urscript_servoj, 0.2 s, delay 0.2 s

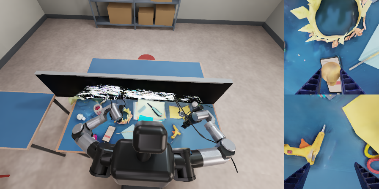R joints -27 -81 28 -97 -89 67 -129, 366 -375 126, 18 25 -95, 83 -56 0, 79. L joints -42 59 -32 -122 55 104 64, 358 253 159, 22 10 -97, -49 -85 -21, 32. Camera -95 9 1275, 55 1 -83, 4 -100 1
servoj([-0.4740, -1.4181, 0.4866, -1.6986, -1.5593, 1.1657, -2.2463]) # right
rq_move(59) # right
servoj([-0.7360, 1.0240, -0.5604, -2.1281, 0.9645, 1.8123, 1.1159]) # left
rq_move(177) # left

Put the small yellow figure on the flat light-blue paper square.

rq_move(57) # right
servoj([-1.0422, 0.7848, -0.8536, -2.0800, 0.9759, 1.9111, 0.7459]) # left
rq_move(255) # left
